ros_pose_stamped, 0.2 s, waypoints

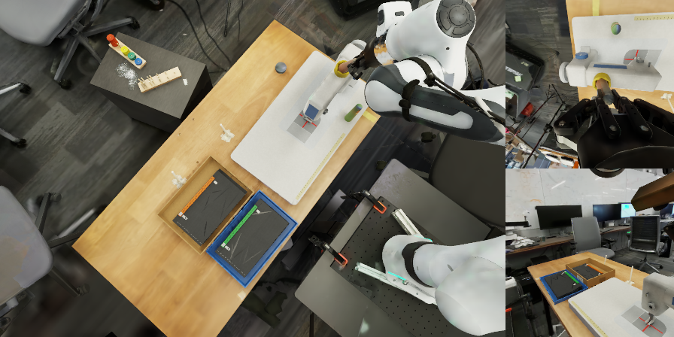R 516 -305 298, 31 -18 -93, -2 98 -20, 25. Camera 454 226 1007, 12 -14 -98, -76 -65 0
pose: {position: {x: 0.5164, y: -0.3051, z: 0.2978}, orientation: {x: -0.023, y: 0.983, z: -0.097, w: 0.153}}
gripper: {position: 0.0247}

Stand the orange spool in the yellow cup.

pose: {position: {x: 0.5250, y: -0.3103, z: 0.2905}, orientation: {x: -0.028, y: 0.995, z: -0.052, w: 0.086}}
gripper: {position: 0.0001}
